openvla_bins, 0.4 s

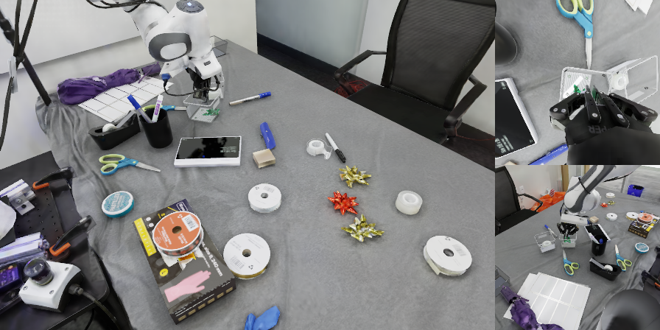R -147 -225 1093, -1 52 85, 21 -83 52, 12. Camera 611, -6 -74 -67

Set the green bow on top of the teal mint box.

128 128 128 127 127 129 35
